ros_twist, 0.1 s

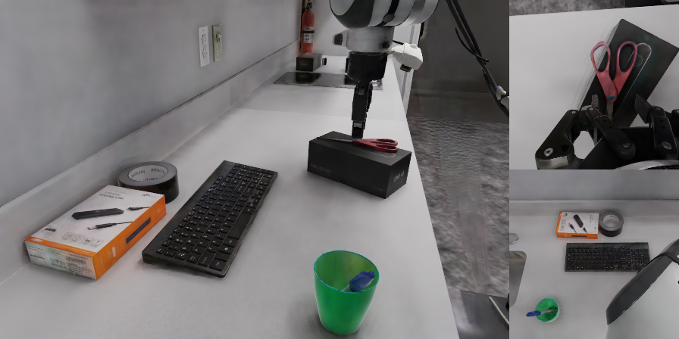R 389 -486 111, 0 -1 -100, 7 100 -1, 55. Camera 400 334 380, 24 -87 -42, -96 -27 0

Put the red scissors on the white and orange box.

twist: {linear: {x: -0.005, y: -0.005, z: -0.018}, angular: {x: 0.04, y: 0.04, z: -0.06}}
gripper: {position: 0.054}
